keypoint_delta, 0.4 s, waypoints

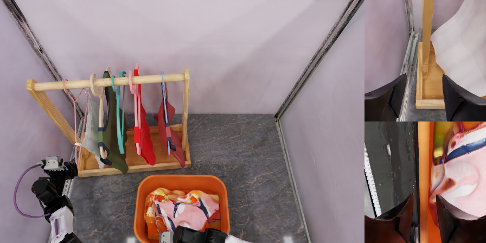R 34 1036 69, -43 90 3, -1 -4 100, 33. L -486 964 387, -7 12 99, 100 -1 7, 54. Camera 1178, 1 85 52, 100 -1 0

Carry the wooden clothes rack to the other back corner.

R497497499497499499497497507 L499501499495501500504501500
